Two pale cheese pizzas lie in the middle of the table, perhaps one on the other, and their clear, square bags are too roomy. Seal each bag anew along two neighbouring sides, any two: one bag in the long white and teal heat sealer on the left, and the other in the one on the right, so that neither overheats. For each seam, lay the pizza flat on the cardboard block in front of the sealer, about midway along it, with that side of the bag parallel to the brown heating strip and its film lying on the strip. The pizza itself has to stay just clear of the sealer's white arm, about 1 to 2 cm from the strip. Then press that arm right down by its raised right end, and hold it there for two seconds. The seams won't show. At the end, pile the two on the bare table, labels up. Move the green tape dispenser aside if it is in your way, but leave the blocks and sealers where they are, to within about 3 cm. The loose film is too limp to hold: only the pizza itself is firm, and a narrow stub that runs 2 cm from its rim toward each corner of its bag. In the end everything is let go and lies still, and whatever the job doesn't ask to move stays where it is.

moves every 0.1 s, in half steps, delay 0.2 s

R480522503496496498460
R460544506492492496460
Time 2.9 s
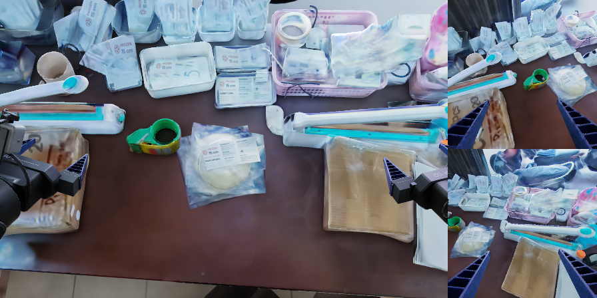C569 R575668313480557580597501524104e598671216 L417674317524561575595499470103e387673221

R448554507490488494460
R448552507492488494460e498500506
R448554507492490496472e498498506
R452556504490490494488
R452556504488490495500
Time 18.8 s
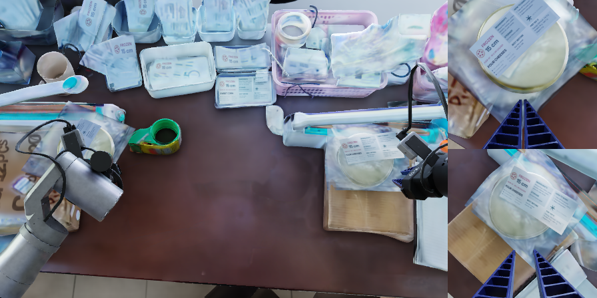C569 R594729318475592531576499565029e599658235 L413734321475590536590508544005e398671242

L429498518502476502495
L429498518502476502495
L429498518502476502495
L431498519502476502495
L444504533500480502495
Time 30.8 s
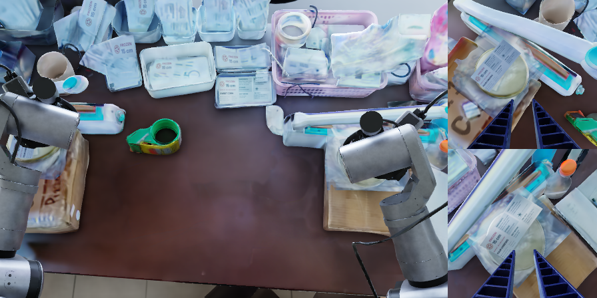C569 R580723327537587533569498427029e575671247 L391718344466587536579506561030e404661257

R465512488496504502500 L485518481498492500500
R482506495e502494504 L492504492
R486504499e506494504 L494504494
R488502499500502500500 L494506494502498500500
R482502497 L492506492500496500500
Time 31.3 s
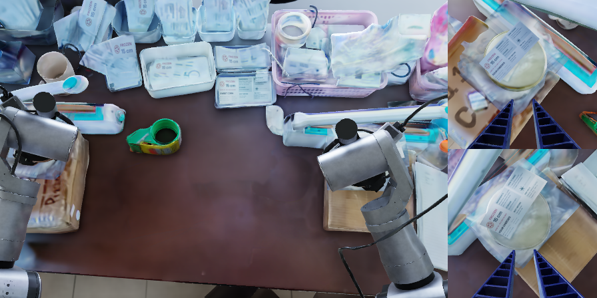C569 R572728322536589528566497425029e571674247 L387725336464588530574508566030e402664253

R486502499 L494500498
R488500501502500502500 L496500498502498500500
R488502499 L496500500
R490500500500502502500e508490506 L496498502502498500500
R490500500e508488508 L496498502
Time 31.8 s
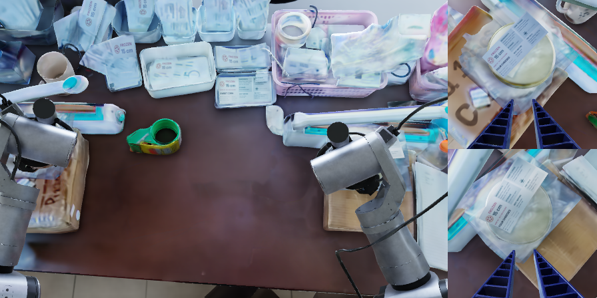C569 R569729320535590526565497424029e570674247 L386728333464589528573509568030e401665252

R494498504 L496498500502498502500
R494498504 L498496502
R496496506 L500494506
R498496506 L502494508
R498496506 L502494508
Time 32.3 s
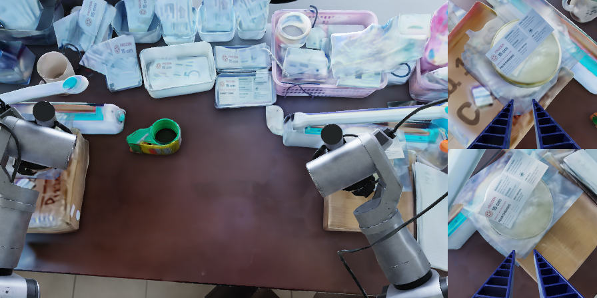C569 R567730319535590525564496424029e571673247 L385729332463589526572509569030e401666251

R498496504 L502494508
R500496502 L500492508
L502494508
L500496506
L500498502
hold
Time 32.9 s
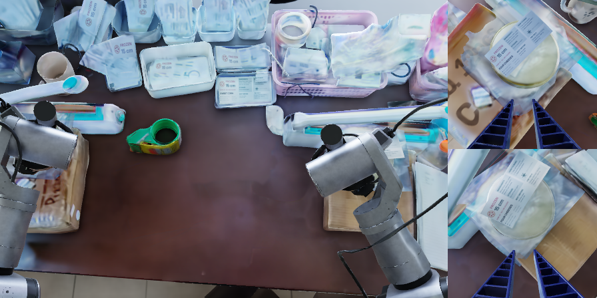C569 R566730320535590526565497424029e571673247 L385729332463589527572509569030e401666251

hold
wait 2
R500526500 L498526500
R502554500 L498552500
R502564494 L502560496
R500554494 L500552496
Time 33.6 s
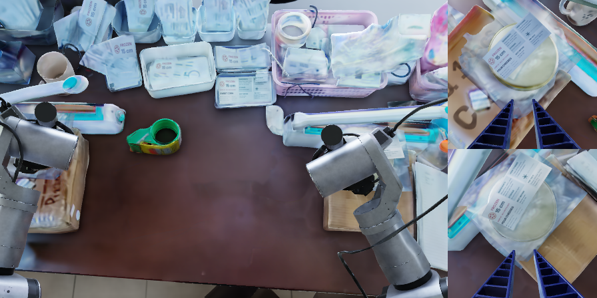C569 R567732321535590527565498424029e571674247 L385731333462588528572508569030e402666251

R498530496498500500471 L500528498498498498470
R500514496498500500471 L502510498498498498470
R500504498498500500484 L504500502500500500483
R498504498498500500495 L504500500500502500495
R498504498498500500495 L504500500500502500495
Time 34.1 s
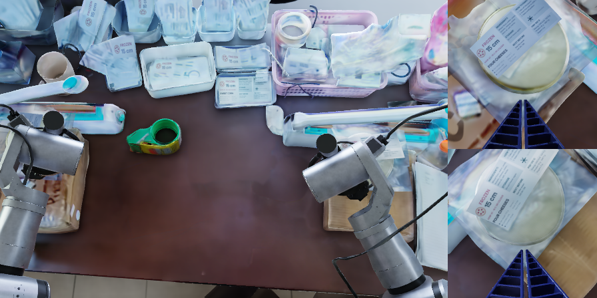C569 R567740320535590526564497423006e570676245 L385739333462589527571509570006e404668251

R498502498500500500495
hold
hold
R506494492498484500495 L494490490500516498496
R515486483498466500495 L485480479498530498496
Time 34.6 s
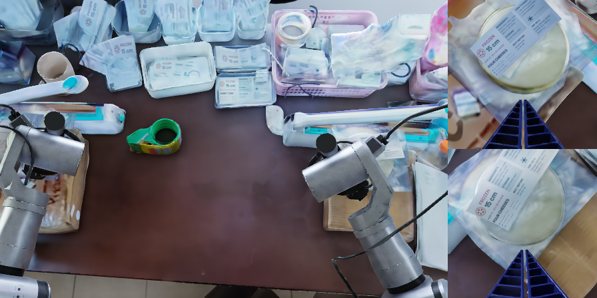C569 R567740320535590526564497423006e570676245 L385740333463589527572509569005e403668250

R521486483500462500495 L471482473498534500496
R517490487502462500496 L477492477498536500496
R516494491502462502496e557486469 L475496479498536500496
R516494491500462500496e555482471 L475496481498534498496
R518494493500462498496 L473494483498534498496
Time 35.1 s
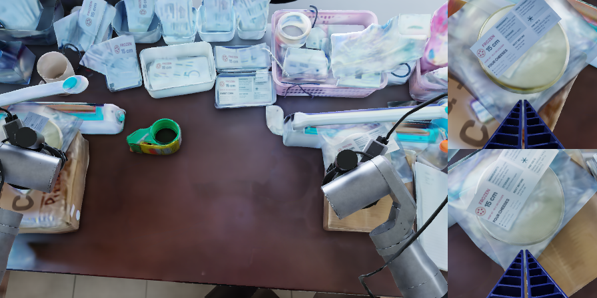C569 R570739316525591533584497446005e580676238 L381737327472590534588510546005e393668242

R516496493500462500496 L471496483500534500496
R524496495502462500496 L471496485500534500496
R526494499502462500496 L471496485498534498496
R530494499500464500496 L469494489498534498496
R532494502500464500496 L467496490498534500496
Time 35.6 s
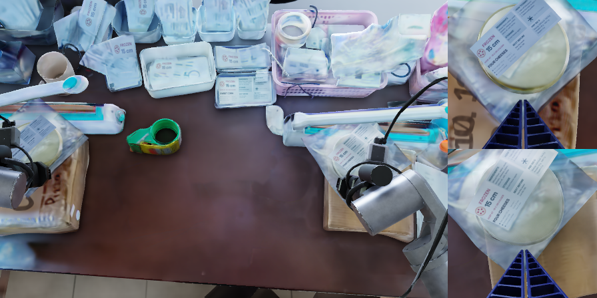C569 R574739314511591539598497479005e591671231 L376737323486591539599509514005e385664234

R536496504500464500496 L468496492498534500496
R538496504500464500496 L468496494498532498496
R542496506502464500496 L468494498498532498496
R544498508502464500496 L470494501500532498496
R545498510500464500496 L480494501500516500496
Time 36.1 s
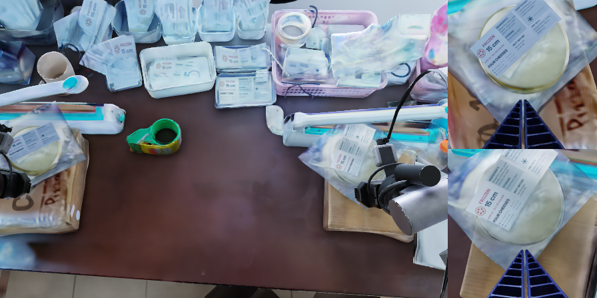C569 R581739314496592540599498515005e599665228 L369736320500593538598508480005e382659232

R543496510500468500496 L490496500
R532496508500482500496
R525496511500484500496
R521496513500478500496
R521496511500480500496
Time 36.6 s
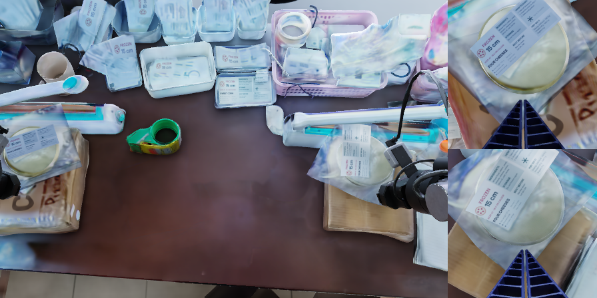C569 R589739315484592537591499542005e601661229 L366736320505593537595507469005e382658234

R512496507500488500496
R508498508500488500496
R506498510500486500496
R508498510500486500496
R508498510500486500496
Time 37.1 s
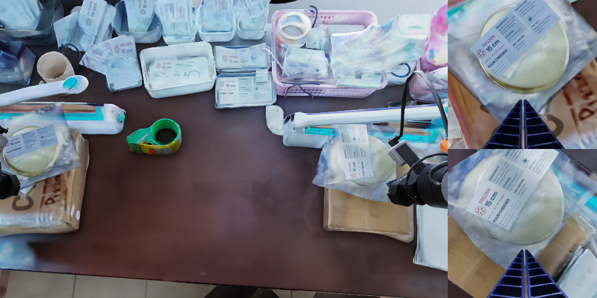C569 R592739317478592533583499556005e600659233 L366735320505593537595508470005e382658234

R510498507500486500496
R506498506500492500496
R502498504
hold
hold
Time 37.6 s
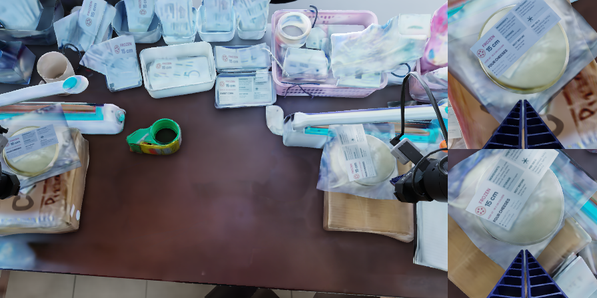C569 R594739319475592531577500564005e598658236 L366735320505593537595508470005e382658234

hold
R500504504502496496496 L500510502502498500496
R500510506504494494496 L500518502502494500496
R498508502502496498526 L502518500502494500526
R498504498500498500526 L502508498500498500526
R502502498500500500519 L502504498500500500519
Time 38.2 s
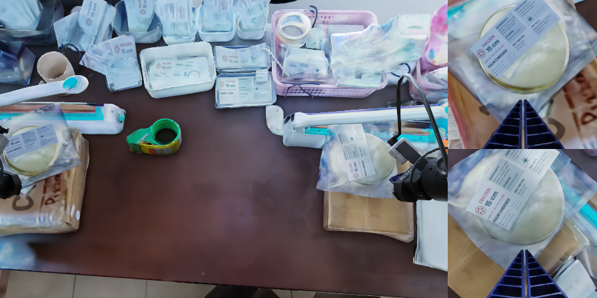C569 R594739320476592532575497566008e598659237 L366737321503592539596508472008e382658234

L502504498
L502504498
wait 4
R500470500 L500482500
R500440500 L500462500
R509440516506516500500 L500456504502496500500
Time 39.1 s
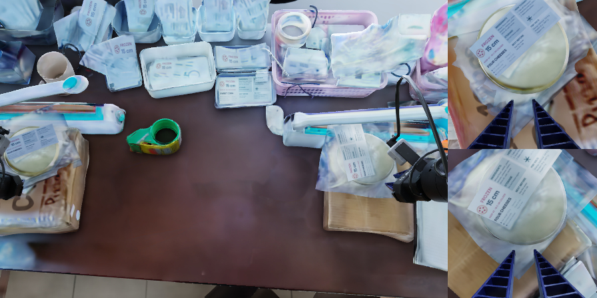C569 R594739319476592531575497566030e598659236 L366737320503592539596508472030e382659234

R515458527512530501500 L504466504502492500500
R517466529514534501470 L508482504502484502500
R520466531514534501470 L508492506504478504500
R518464531514534503484 L514498507506478502500
R517466529512536503500 L518500507504480502500
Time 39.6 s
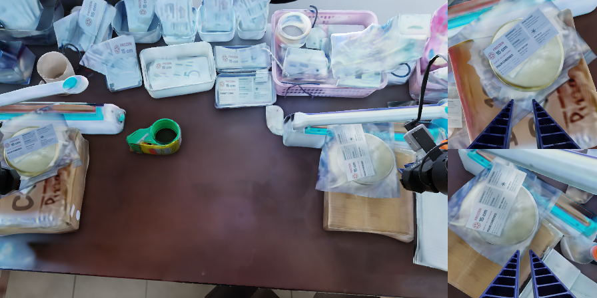C569 R597727325483589543587493548008e602656232 L367730321499592540598509482030e380657232

R517466529512534501500 L516500507504480502500
R518464531514534501500 L516500505504478502500
R520464531514534501500 L516500503504478502500
R517464529514534501500 L518500505504478502500
R516466531514534503500 L516500505504478502500
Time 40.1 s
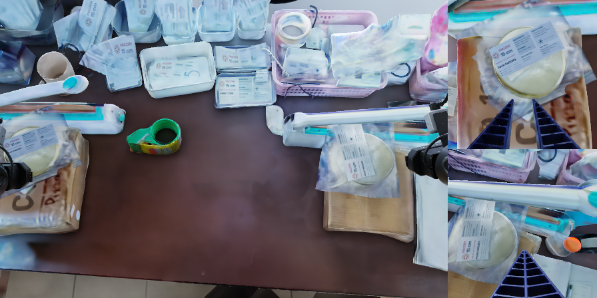C569 R603718332498583556598491516000e603656231 L370730323488589543599511504030e381659231

R512464533514534503500 L518500507504478502500
R514466531514536503500 L516498507504478502500
R512468533514534503500 L518498507504478502500
R516474537512534501500 L516498507504478502500
R520478543512536501500 L518500507504478502500
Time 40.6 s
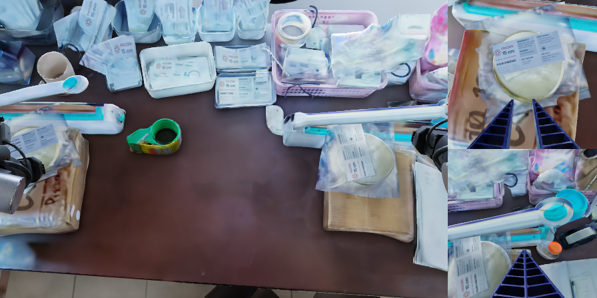C569 R608709340517575564598493482000e601657234 L374730325477587543596513526030e384663232

R520490549512536503500 L516498507504478502500
R521498553514534503500 L516498507504478502500
R522520539510526504500 L514498507504476502500
R523540523504516502500 L516500507504476502500
R526558507500508500500 L514500507504478502500
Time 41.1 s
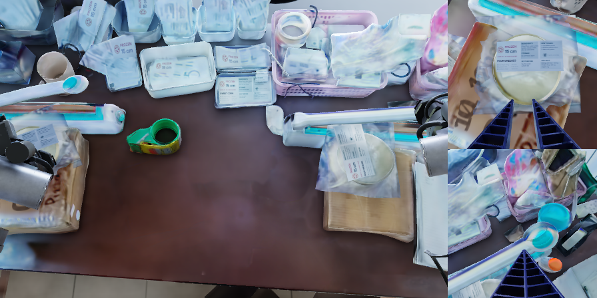C569 R614706352536567565588499452000e592659243 L377730326466585541587513547030e389667236

R522564501 L514500507504478502500
R522572493 L514498505504476502500
R520574491 L514498505502476502500
R516576493 L514500505502476502500
R512570493 L512500505504478502500
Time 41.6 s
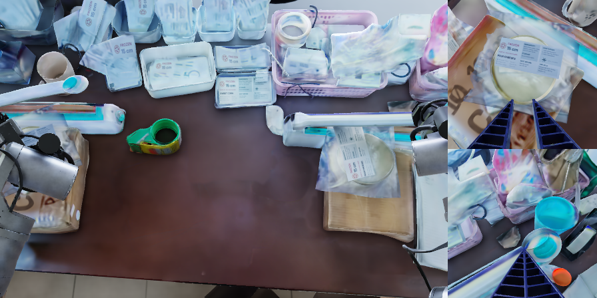C569 R620720354539566564586500448000e587661247 L381729328456582536575511565030e395670242

R508544496 L508500504502486502500
R506536496 L508498504502484502500
R504534500 L510498504504478502500
R502536496 L514500505502478502500
R502522498 L508500504500486502500
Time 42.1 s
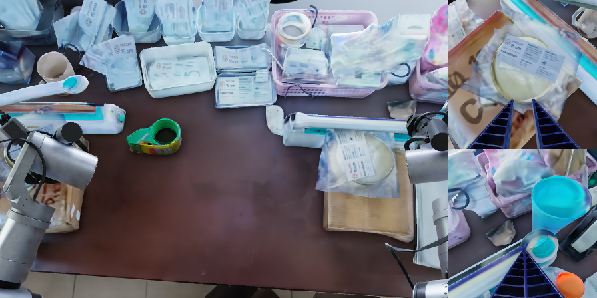C569 R622733354539566564585500448000e582663249 L384729330449580530562510578030e402671247

R500514498 L510500504502482502500
R500510498 L510500504504476502500
R498508498 L516500505504478502500
R498506498 L506498502502486502500
R498506498 L506500500500490502500
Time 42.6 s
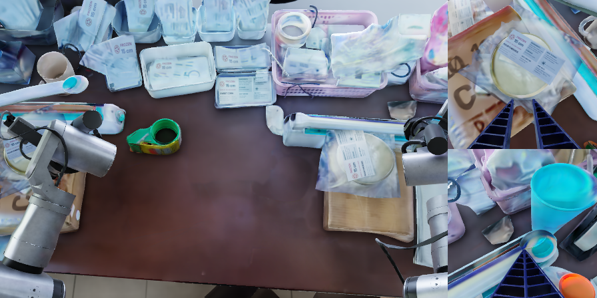C569 R623737353539567564585500448000e579663251 L387729331443579523547508588030e410670253

R498506498 L504498502502486502500
R498506498 L510500504502484500500
R498508498 L508498502502482502500
R498508496 L506498502502486502500
R498508496 L504500500500494500500
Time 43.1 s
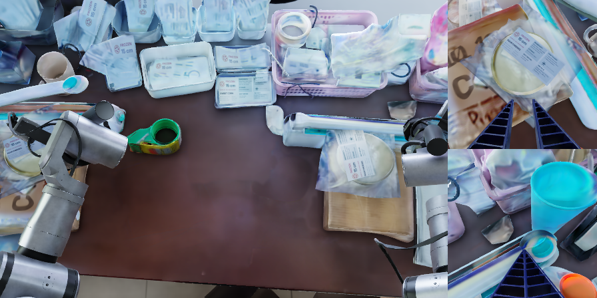C569 R623738354539566564585500448000e579663251 L389729332439578518535506594030e415669257

R498508496
R498508494
R498508494
R500508494
R500508494
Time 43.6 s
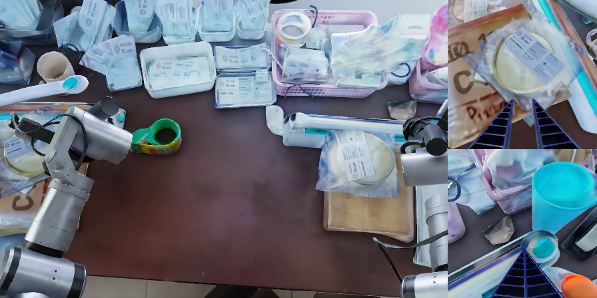C569 R622738354539566564586500448000e579663252 L390729332438577516531505595030e418668259

R500506494
R500506494
R502508494
R502506496
R502506494
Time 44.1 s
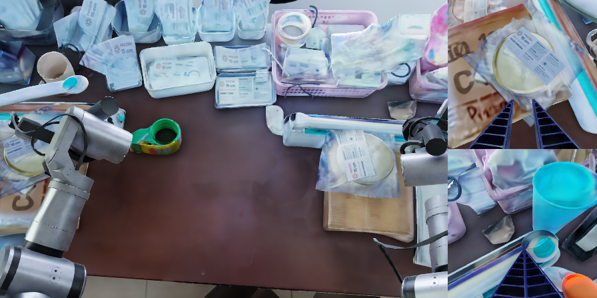C569 R622738354539566564586500448000e579663252 L390729332438577515531505595030e418668259

R500506494
R500506494
R502506494
R502506496
R502506496
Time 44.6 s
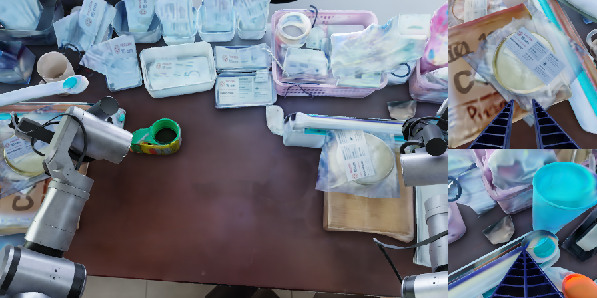C569 R622738354539566564586500448000e579663252 L390729332438577515531505595030e418668259

R502506494
R500506494
R500506494
R502506496
R502506496
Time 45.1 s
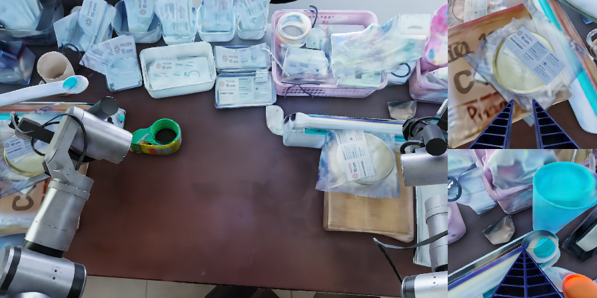C569 R622738354539566564586500448000e579663252 L390729332438577515531505595030e418668259

R502506494
R500506494
R500506494
R502506494
R502506494
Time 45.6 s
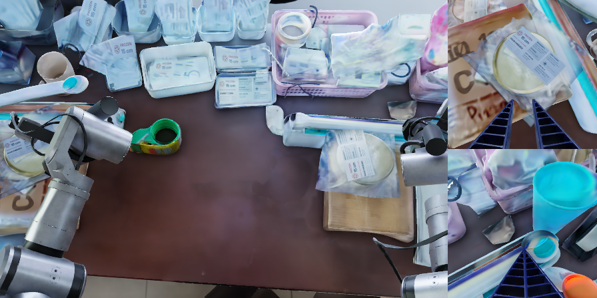C569 R622738354539566564586500448000e578663252 L390729332438577515531505595030e418668259

R502506496 L498526502
R502506496 L496552502
R502506494 L496556498
R502506494 L496546498
R502506494 L498524502500500502470
R502506494 L498506500500500502470
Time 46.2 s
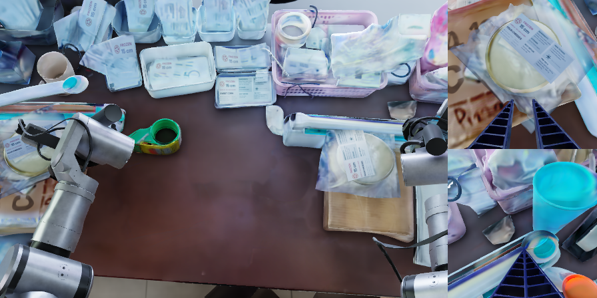C569 R622738354539566564586500448000e578663252 L389739332439578515531505595030e421669259

R502506494 L498498504500500502483
R502506494 L498498502500500500495
R502506494 L498498502500500500495
R502506494 L498500500500500500496
R502506494
